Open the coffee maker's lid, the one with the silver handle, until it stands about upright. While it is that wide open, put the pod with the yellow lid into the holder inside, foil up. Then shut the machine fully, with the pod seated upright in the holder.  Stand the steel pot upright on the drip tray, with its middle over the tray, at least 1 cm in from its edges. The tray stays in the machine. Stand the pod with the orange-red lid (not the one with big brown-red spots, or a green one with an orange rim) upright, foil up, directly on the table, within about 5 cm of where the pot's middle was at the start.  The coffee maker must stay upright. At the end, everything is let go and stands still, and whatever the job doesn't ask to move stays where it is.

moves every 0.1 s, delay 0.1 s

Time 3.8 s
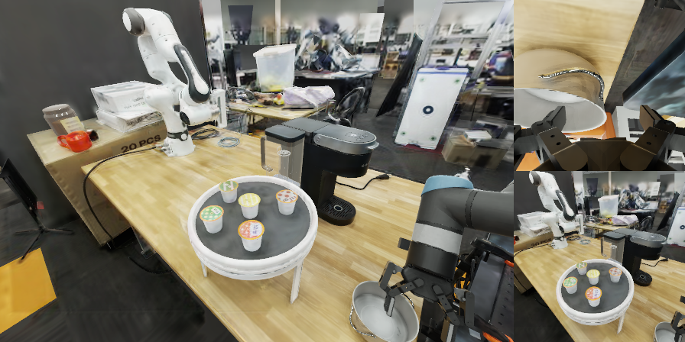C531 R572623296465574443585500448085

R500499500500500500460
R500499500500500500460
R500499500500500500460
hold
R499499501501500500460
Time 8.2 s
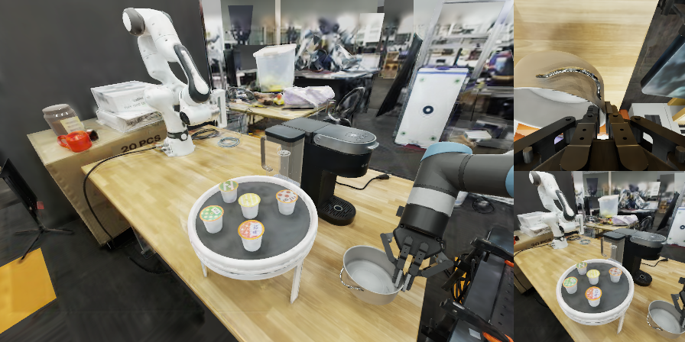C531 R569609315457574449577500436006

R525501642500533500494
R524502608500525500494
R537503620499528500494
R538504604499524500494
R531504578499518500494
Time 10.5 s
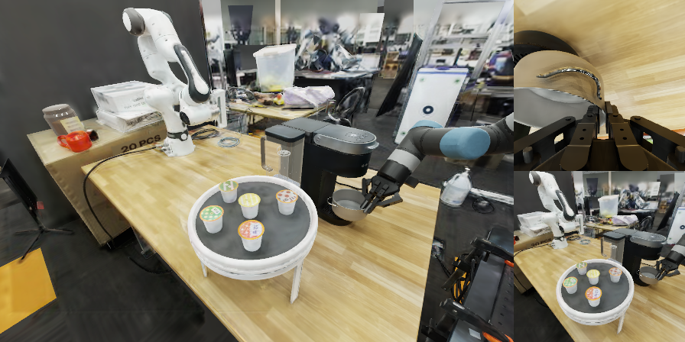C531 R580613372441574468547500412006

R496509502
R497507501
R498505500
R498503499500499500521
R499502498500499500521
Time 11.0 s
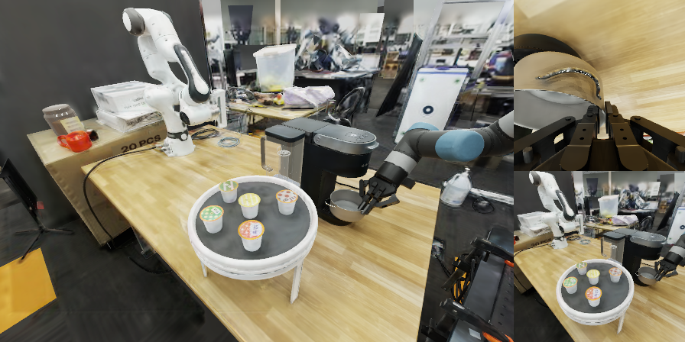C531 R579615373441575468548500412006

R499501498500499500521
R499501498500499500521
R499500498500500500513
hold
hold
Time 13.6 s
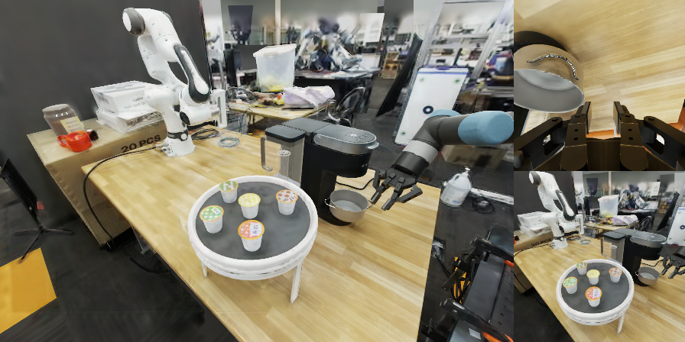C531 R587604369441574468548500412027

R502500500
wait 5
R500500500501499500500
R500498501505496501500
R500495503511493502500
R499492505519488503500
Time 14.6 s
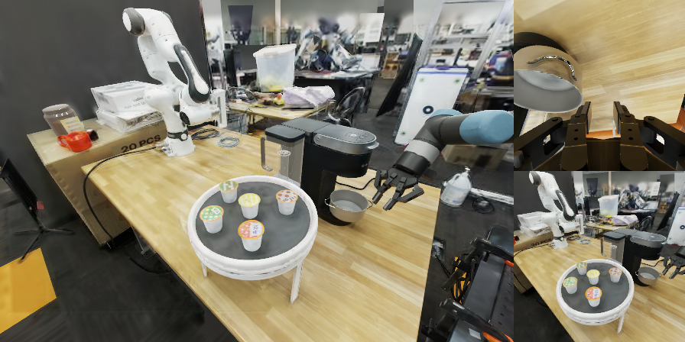C531 R588604369442575468549501413027

R499488506527483504500
R498484508535478504500
R498479509541473504500
R498475510547469503500
R497470510552466501500
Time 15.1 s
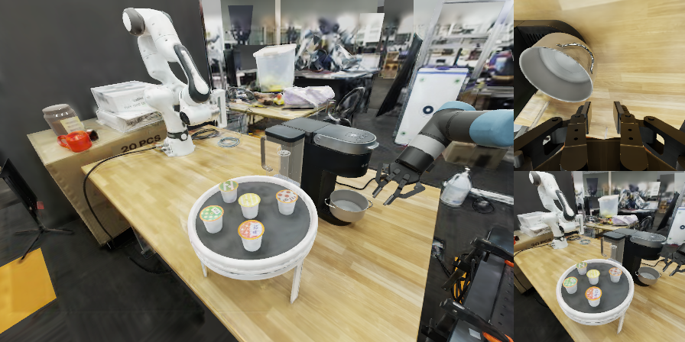C531 R588600371443580481563527427027

R497466509556463500500
R497461508559461497500
R497457506560460495500
R497454504561460492500
R497451502560461490500
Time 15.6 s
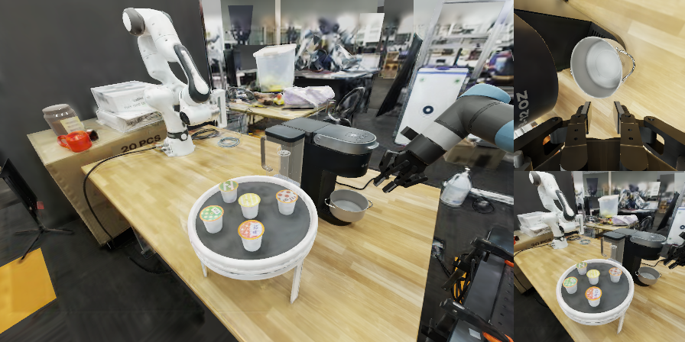C531 R588590374446584508582554481027

R497450499559462488500
R497450496557464486500
R497451494554467485500
R497454492549471485500
R498458491544475486500
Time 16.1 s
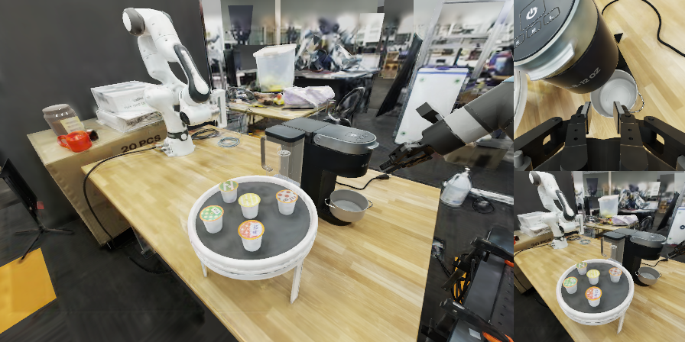C531 R587575375447576537583536543027

R498464490538480487500
R498471491531484489500
R498479492522489492500
R498486494514493495500
R499492496508496497500
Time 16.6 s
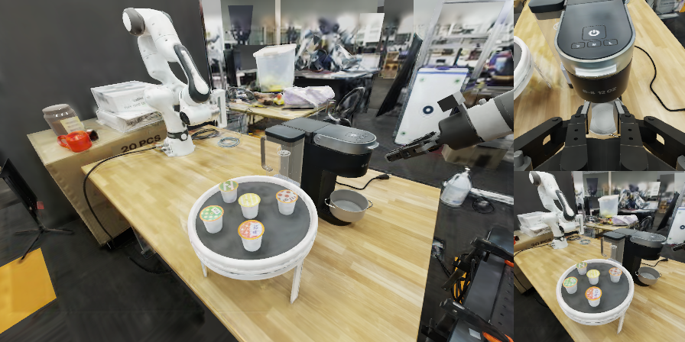C531 R587565373447566553574505567027

R499496497504497498500
R499498498
R499499498
R499500498
hold
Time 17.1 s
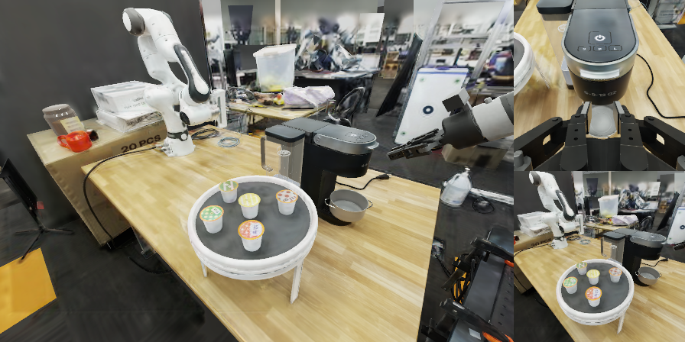C531 R587564372447564555572500569027

hold
hold
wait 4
R496503504500501500473
R492506508500501500473
R489509511500502500473
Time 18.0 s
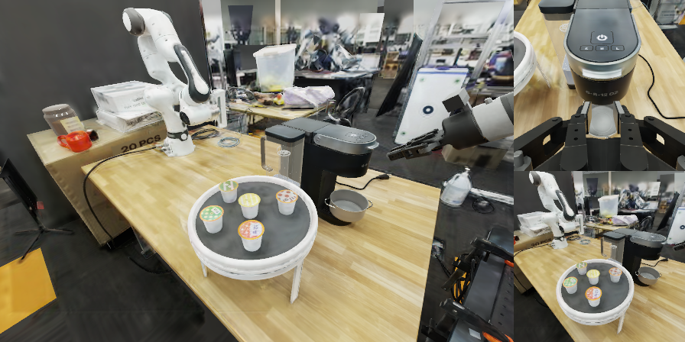C531 R587564372447564555572500570027

R487510513
R487508514500502500485
R487505515
R488501514
R489497513
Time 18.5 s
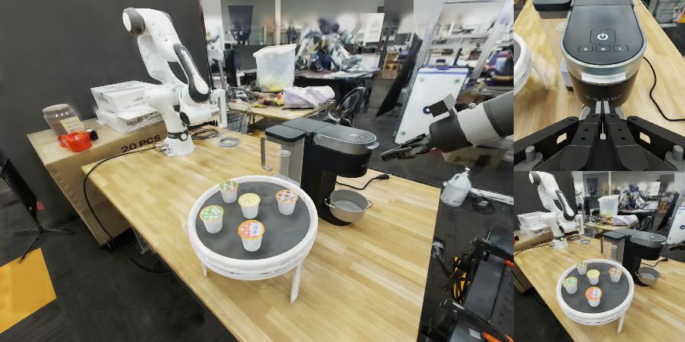C531 R583567375448565555573500568001

R492493511
R495489508
R497485506
R498482504
R499478504
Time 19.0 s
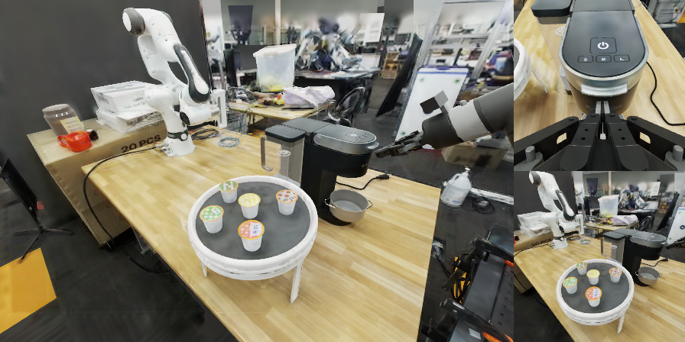C531 R581565377448565556573500568001

R499476503
R499474503
R499473504
R498472505
R497471505
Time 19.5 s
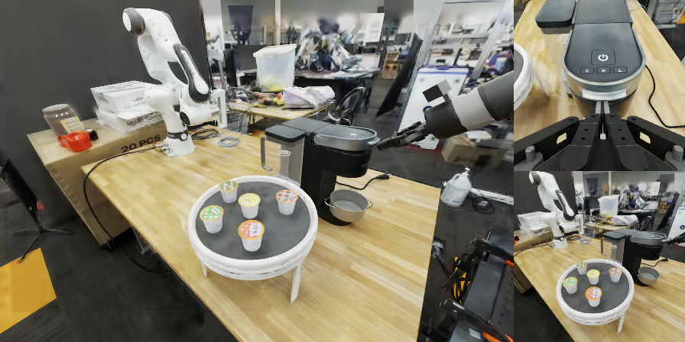C531 R580560377448565555573500568001

R497471506
R496472506
R495472507
R495473508
R495473508500500499540
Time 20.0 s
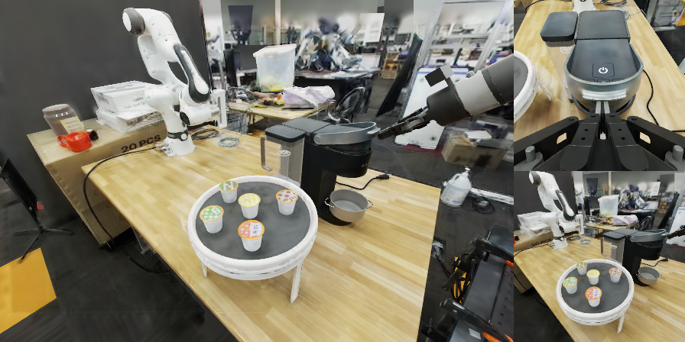C531 R579552378448565555573500568001

R495473508498500498540
R495473508497500496540
R495474507496500496540
R496479506496500496540
R497485504498500497540
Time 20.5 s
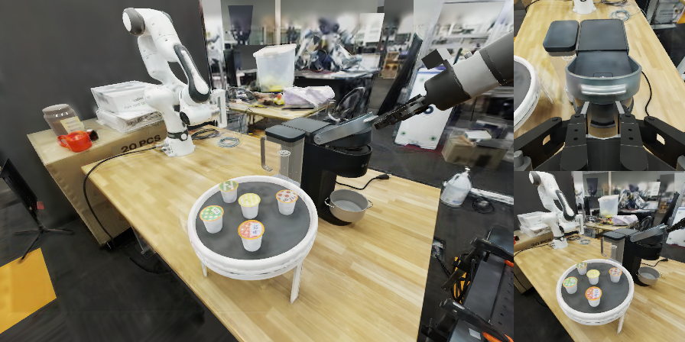C531 R578545380450568553573500568034

R499490503499500498531
R500493502500500499531
R500495502500500500523
R500496502500500500510
R500496502
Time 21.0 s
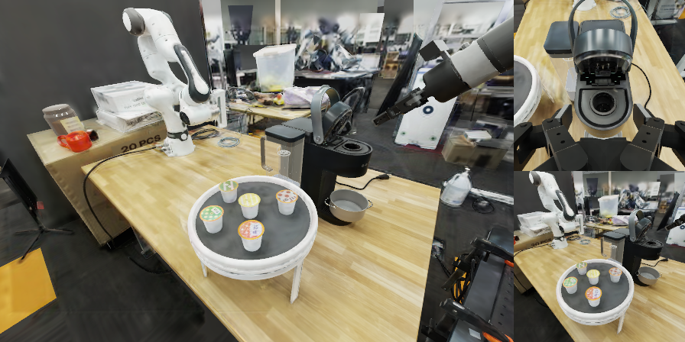C531 R577543381451570552573500569071

R500497501
R500498501
hold
hold
hold
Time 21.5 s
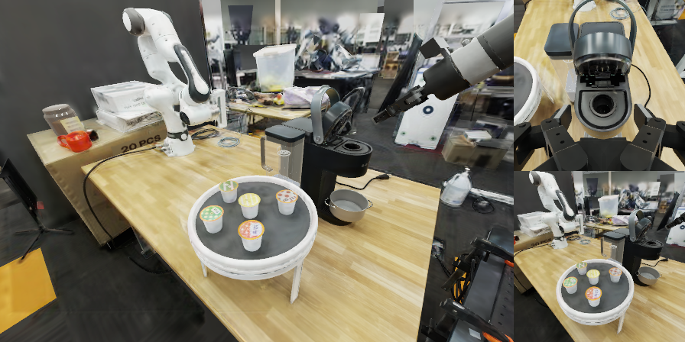C531 R577542381451570552573500569072

hold
R496501500
R483503499499498499500
R462506496497496499500
R435510491494494497500
R408516483492491496500
R382523471492489494500
R402521474493491495500
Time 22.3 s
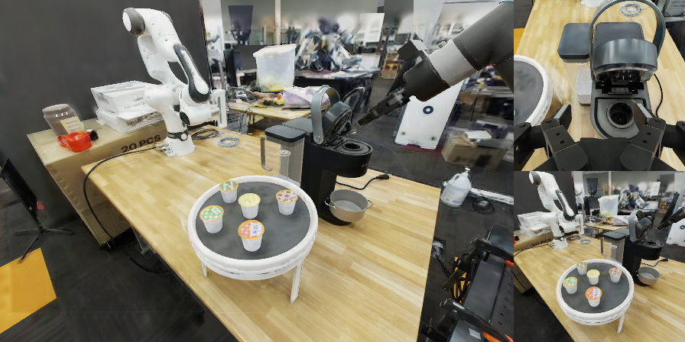C531 R564544380450573547569501572072

R388528461494490494500
R378535445495490494500
R401530453496492495500
R392537437497491494500
R391542425498491494500
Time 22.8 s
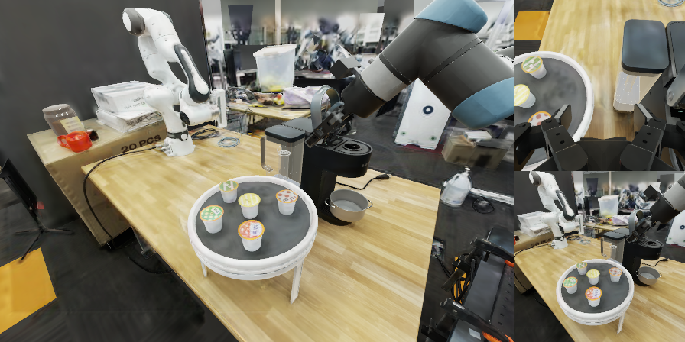C531 R531551368450578537562502579072

R414535437498492495500
R416538429499492496500
R427536431499493496500
R440531441500495497500
R458523456500496498500
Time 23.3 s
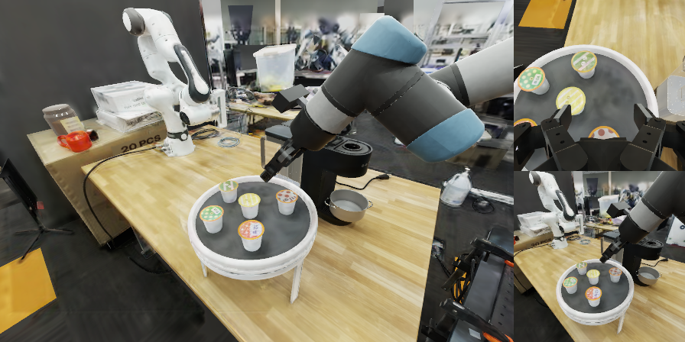C531 R504562349451581532555501584072

R474515472
R486510485
R493506492
R497504496
R498503498
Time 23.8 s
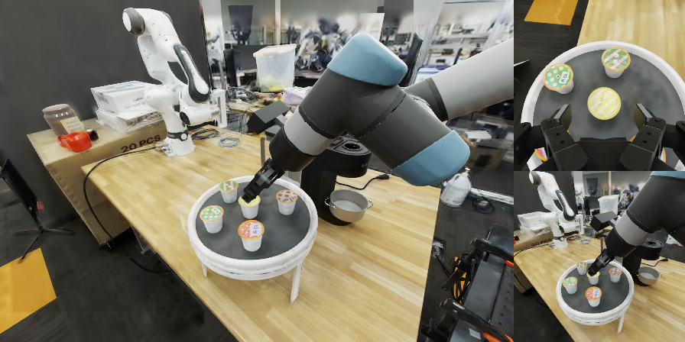C531 R496566340451582530553500585072

R500502499
hold
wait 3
R496510506
R487531514
R483542519
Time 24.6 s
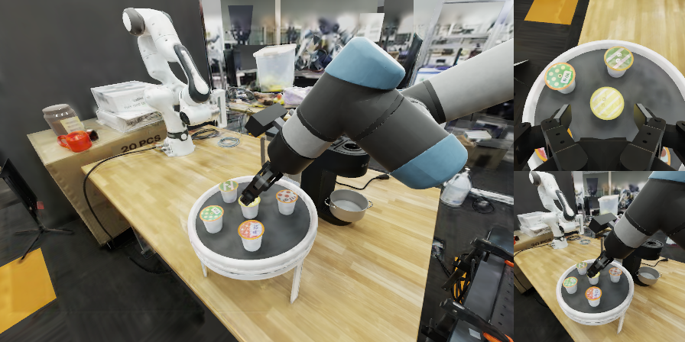C531 R495567340451582530553500585072

R485537517
R489527513
R494515508
R497507505
R498503503
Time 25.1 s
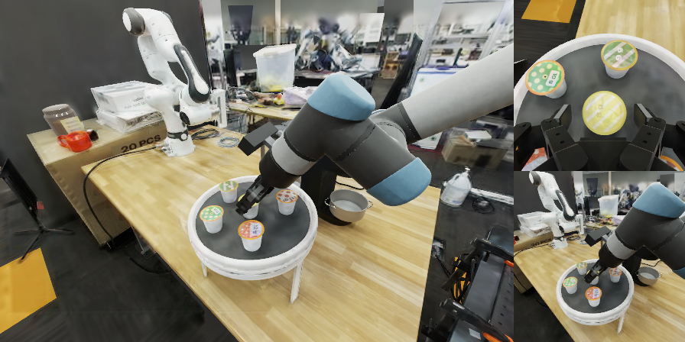C531 R491577343451582530553500585072

R499501503
R499500502
hold
hold
hold
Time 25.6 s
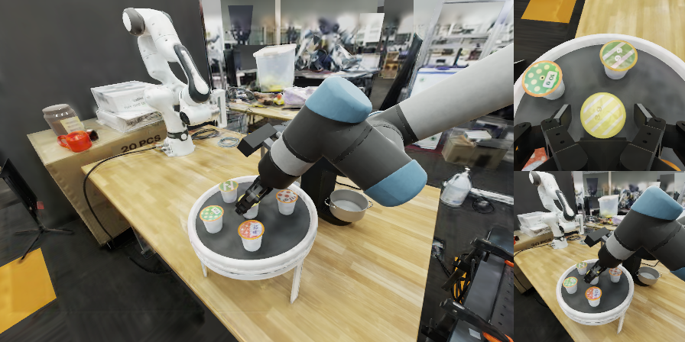C531 R491577344451582530553500585072

hold
hold
R501500500500500500460
R501500500500500500460
R501500500500500500460
hold
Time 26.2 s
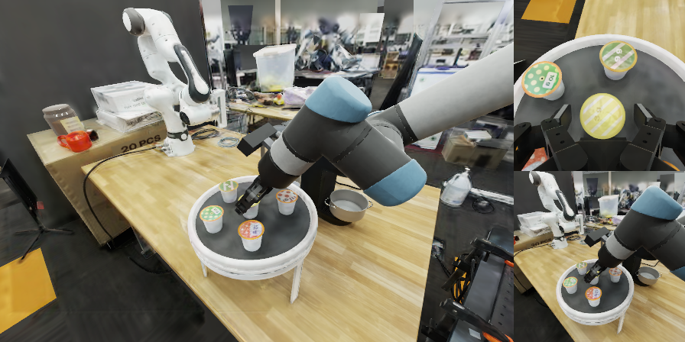C531 R491577344451582530553500585066

R500500499500500500460
R500500499500500500460
R501500499500500500460
R501500499500500500460
hold
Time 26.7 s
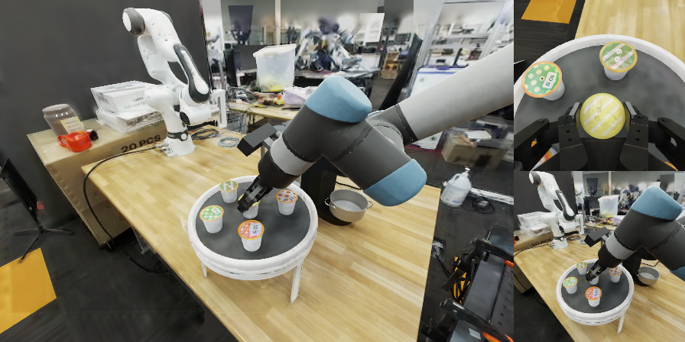C531 R491577344451582530553500585047

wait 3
R500494500
R500488500
R499483500
R499477500
R498475501
R498473501
R498473501
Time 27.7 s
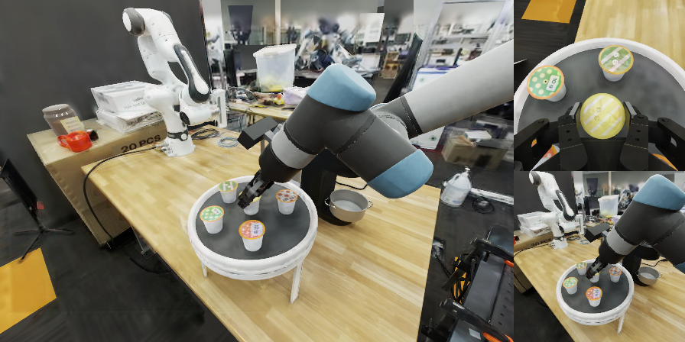C531 R492573344451582530553500585047

R498472501
R498471501
R498472501
R498478501
R498484501
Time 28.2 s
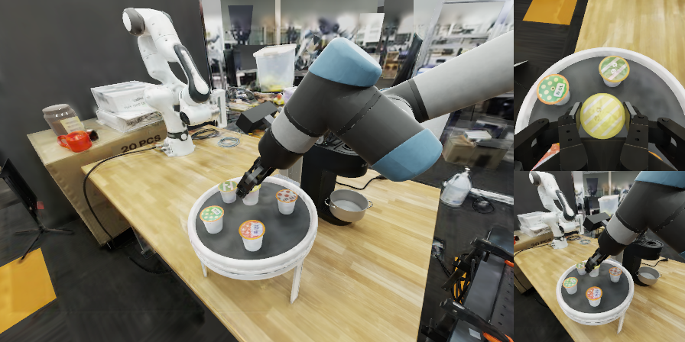C531 R492566344452582530553500585047

R498489501
R498492501
R498494501
R498497501
hold
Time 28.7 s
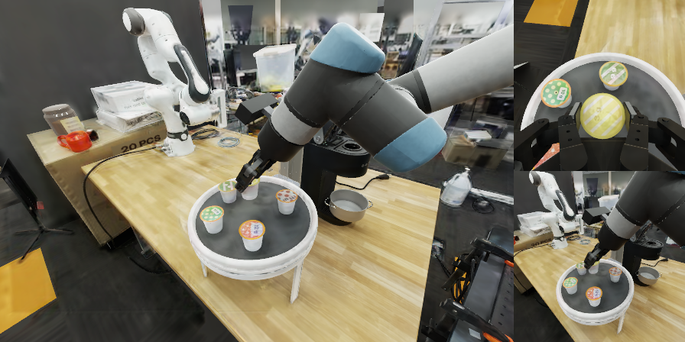C531 R491563344451582530553500585047

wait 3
R500502500
R501502499
R501502499
R501502499
R501502499
R501502499
R507500506499501499490
R526494524499503499490
R555485548499505499490
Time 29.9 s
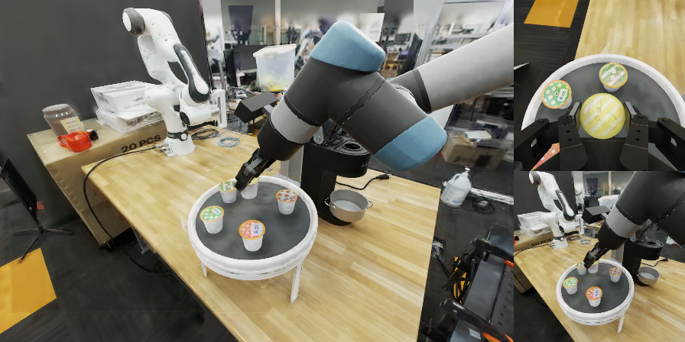C531 R491562344451582530553500585047

R589476571499508499490
R580478562500507499490
R605475570500508499490
R627475570500510499490
R606480555500508500490
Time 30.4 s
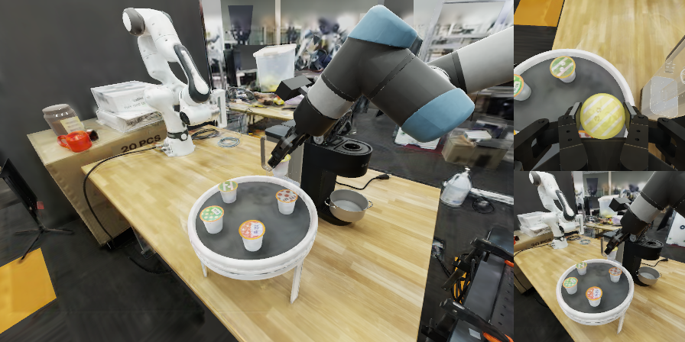C531 R513557362454583533558500581047

R624481552500510500490
R633485543500511501490
R607489531500509501490
R611493524501510501490
R604497515501509501490
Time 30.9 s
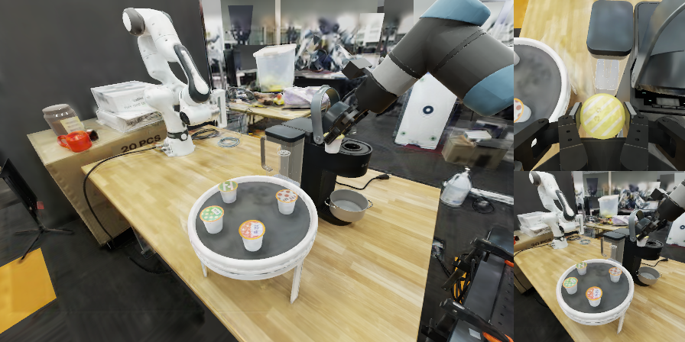C531 R549552377458583537566500575047

R596500510501509501490
R577502505501507501490
R553502502501505501490
R531501500501503500490
R517500500
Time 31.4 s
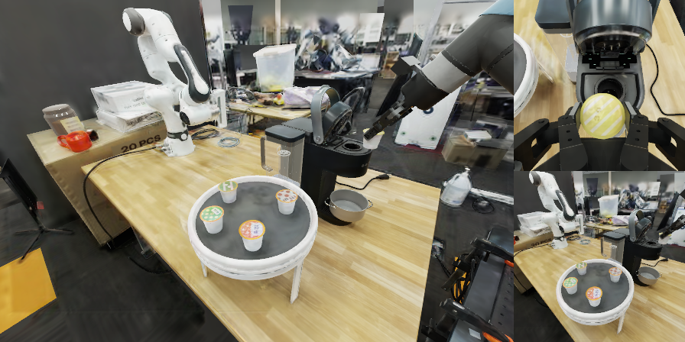C531 R575552380460582541572500569047

R508499500
R504499500
R502499500
R502499500
hold
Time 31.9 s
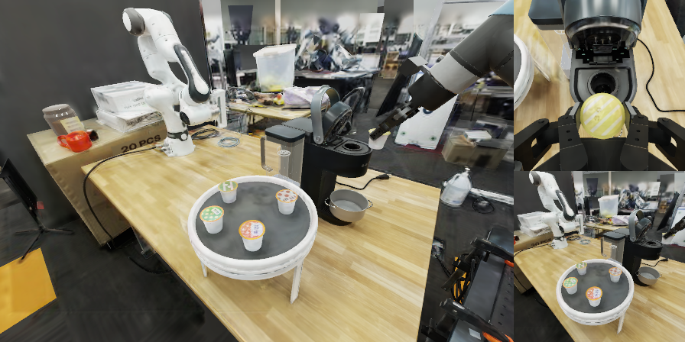C531 R578553380461582542573500568047

hold
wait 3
R495501504
R492501509
R488502513
R486502515
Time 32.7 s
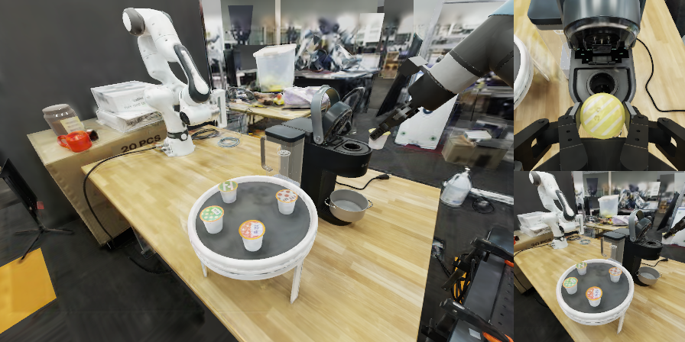C531 R578553381461582542573500568047

R484502517
R483502517
R483502518
R483502518
R484502517
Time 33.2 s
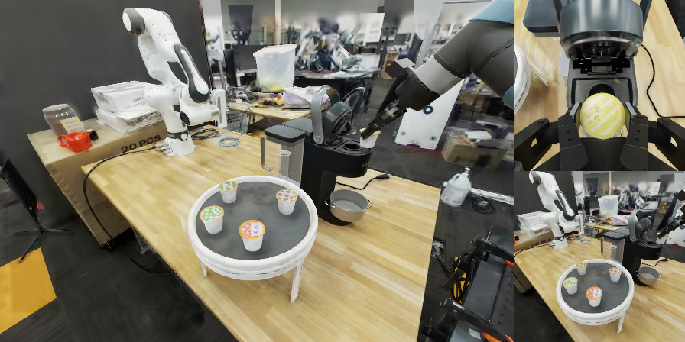C531 R574554386461582542573500568047

R484502516
R486503515
R486504513
R488505511
R490505510
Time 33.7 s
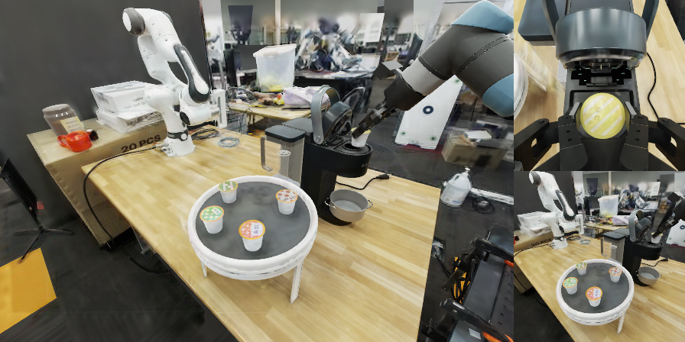C531 R570555390461582542573500568047

R492507507
R494508505
R496509503
R497510502
R498512501
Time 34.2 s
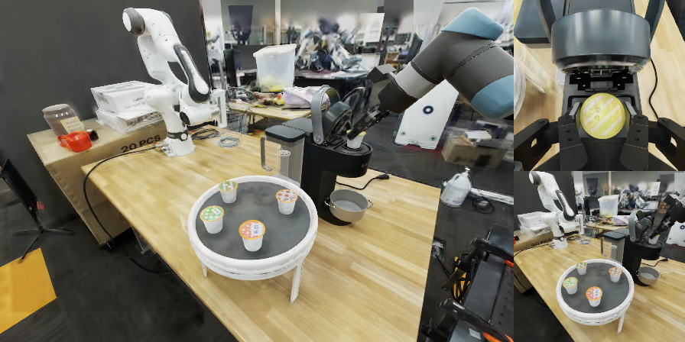C531 R568557392461582542573500568047

R498515500
R498516500
R498518500
R498514500
R498511499
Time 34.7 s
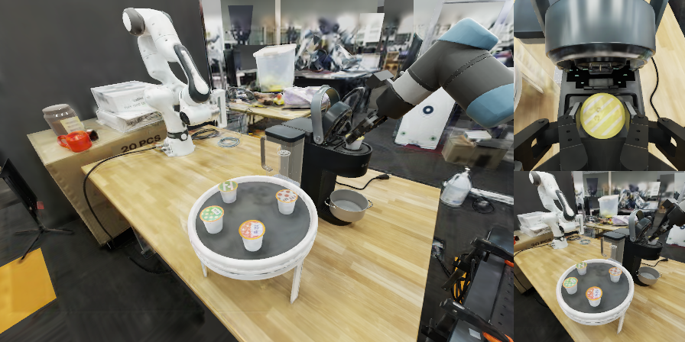C531 R568561392461582542573500568047

R498507499499500500538
R498505499499500500538
R498503499499500500538
R499503499500500500538
R499502499500500500535
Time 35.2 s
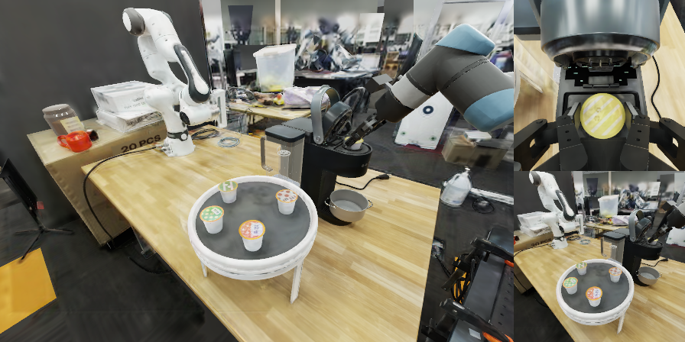C531 R568562392461582542573500568057

R499501499500500500520
hold
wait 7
R501494499
R503488498
R504483496
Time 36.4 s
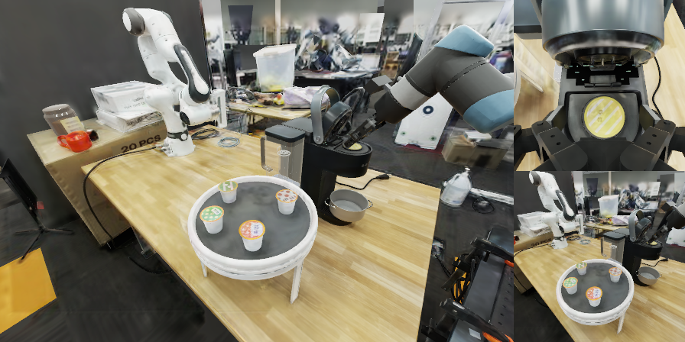C531 R568563392461582542573500568085

R505478496
R505475496
R505477497
R504476497
R504476497500500499500
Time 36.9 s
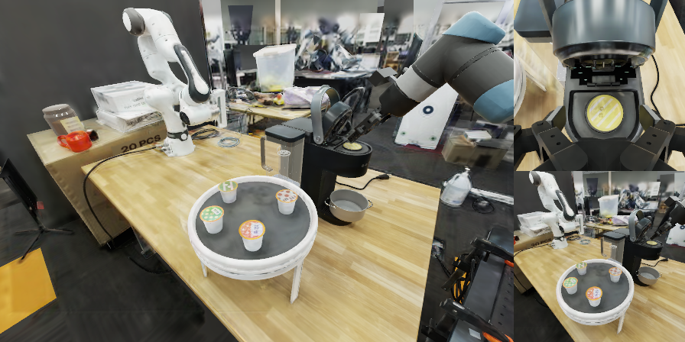C531 R569558390461582541573500568085

R504474497
R505473497499500499500
R505472497498500499500
R504476498
R504476499498500498500
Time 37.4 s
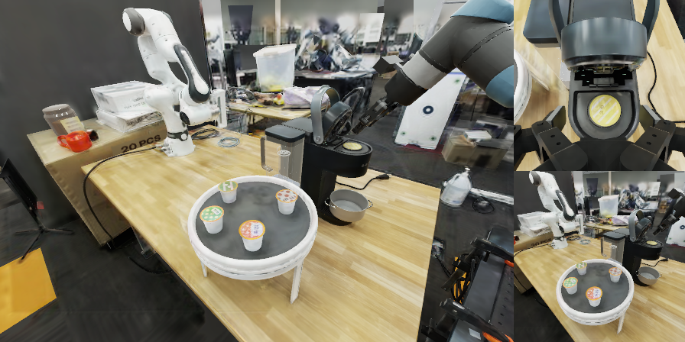C531 R570551389462583540573500568085

R503475499
R503474499498500497500
R503473499498500497500
R503472498497500497500
R502475498498500497500
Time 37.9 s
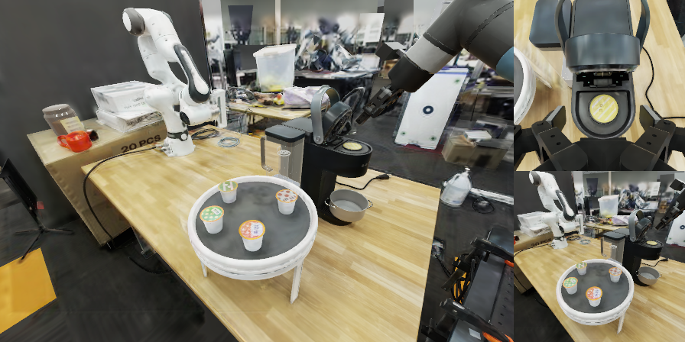C531 R571545388464585538573500568085

R501481499
R500486499
R500491500
R500493500
R500495500
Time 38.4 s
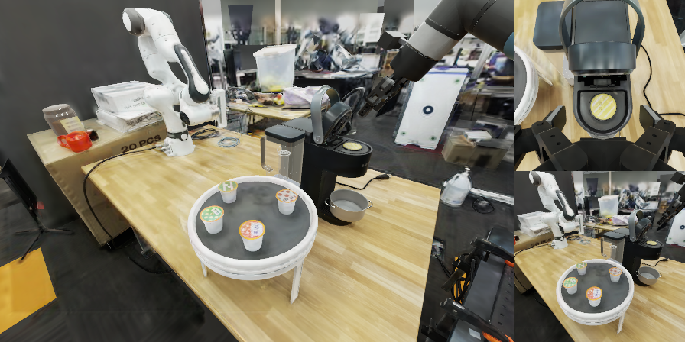C531 R571541388466587536573500568085

R500496500
R499496500
R499497500
hold
hold
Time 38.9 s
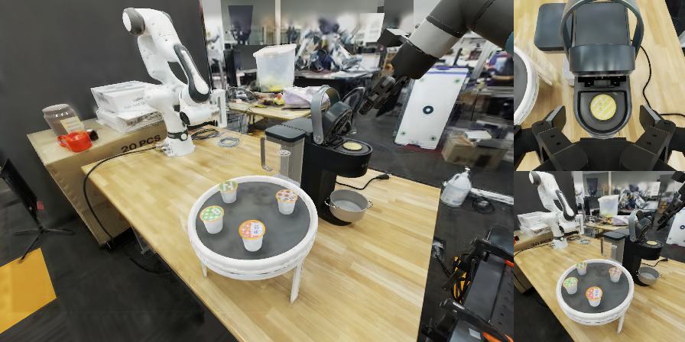C531 R571540388466587537573500568085

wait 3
R499499503
R494495510498500499500
R487488520496500498500
R478481532494500496500
R469476543492500495500
